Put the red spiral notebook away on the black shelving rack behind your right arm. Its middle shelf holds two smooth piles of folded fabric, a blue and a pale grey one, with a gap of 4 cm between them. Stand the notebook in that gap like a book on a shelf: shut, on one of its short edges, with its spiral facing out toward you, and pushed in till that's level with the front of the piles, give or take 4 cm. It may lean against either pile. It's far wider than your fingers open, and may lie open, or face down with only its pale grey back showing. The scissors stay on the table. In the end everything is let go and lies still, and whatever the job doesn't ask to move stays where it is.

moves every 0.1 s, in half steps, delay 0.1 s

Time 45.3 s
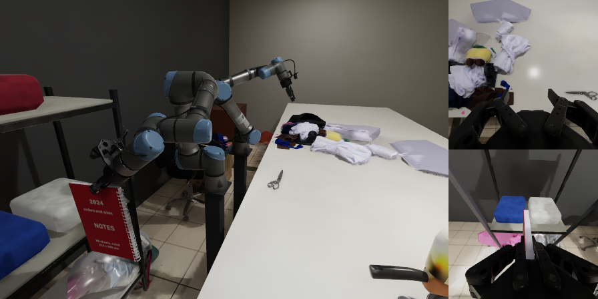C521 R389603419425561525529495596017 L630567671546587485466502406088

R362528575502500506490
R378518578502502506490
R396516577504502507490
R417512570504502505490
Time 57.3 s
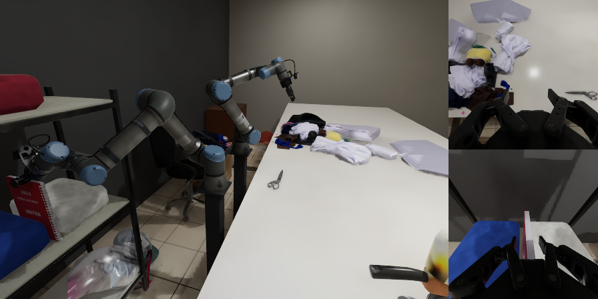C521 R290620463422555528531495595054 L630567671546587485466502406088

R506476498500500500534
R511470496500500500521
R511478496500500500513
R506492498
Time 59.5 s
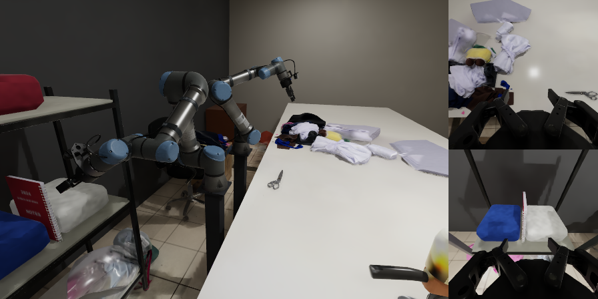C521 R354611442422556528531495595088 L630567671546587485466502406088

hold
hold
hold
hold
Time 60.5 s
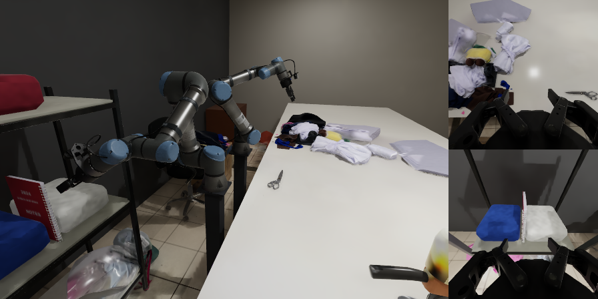C521 R354611442422556528531495595088 L630567671546587485466502406088

done
